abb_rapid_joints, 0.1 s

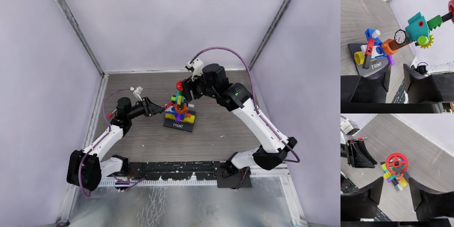R joints 41 80 100 -49 0 0, 288 -55 369, 66 57 -49, 66 -76 -1, 62. L joints -17 65 35 18 40 -43, 279 86 223, 53 -83 -16, -47 -45 76, 32. Camera -164 11 956, 49 2 -87, -1 -100 -3
T_ROB_R: MoveAbsJ [41.0,80.0,99.9,-49.1,0.4,0.1], vmax, fine, tool0;
T_ROB_R: g_MoveTo 62.1;
T_ROB_L: MoveAbsJ [-17.2,65.0,34.7,18.4,39.6,-42.8], vmax, fine, tool0;
T_ROB_L: g_MoveTo 32.1;

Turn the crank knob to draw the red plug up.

T_ROB_R: MoveAbsJ [30.9,70.2,84.7,-39.7,-19.6,-9.2], vmax, fine, tool0;
T_ROB_R: g_MoveTo 53.9;
T_ROB_L: MoveAbsJ [-18.1,61.4,32.0,15.7,32.7,-17.5], vmax, fine, tool0;
T_ROB_L: g_MoveTo 32.6;
